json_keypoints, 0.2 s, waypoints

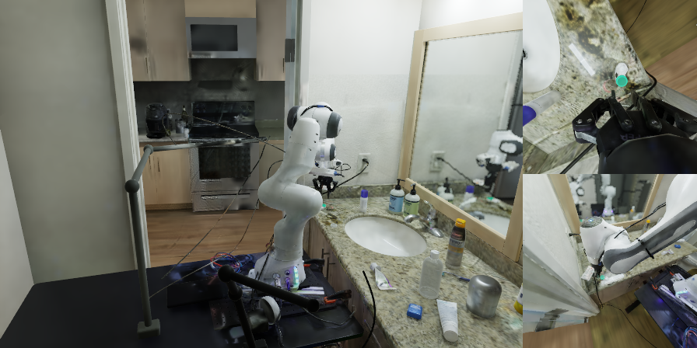R 390 502 64, 3 0 -100, -72 70 -2, 40. Camera -408 -1120 744, 25 92 -30, 97 -26 0
{"arm": {"points": [386.3, 502.0, 184.3, 411.6, 480.8, 65.0, 368.3, 522.7, 63.7]}}

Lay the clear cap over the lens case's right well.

{"arm": {"points": [386.4, 498.4, 185.2, 407.8, 477.6, 65.3, 364.6, 518.6, 65.2]}}
